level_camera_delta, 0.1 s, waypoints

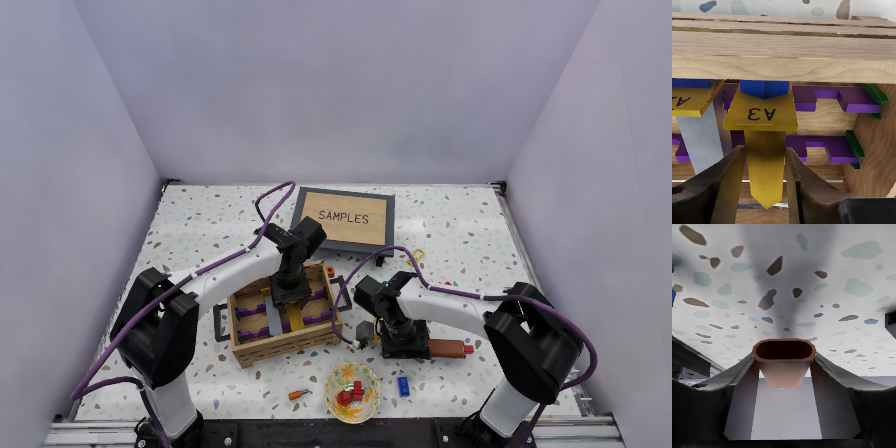R 220 824 295, 29 96 -2, 5 1 100, 41. L -86 782 379, -6 98 18, 96 1 27, 30. Camera 871, 2 78 62, 100 -2 0

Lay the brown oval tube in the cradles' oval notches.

R500500500501500499459 L502511500496501502470
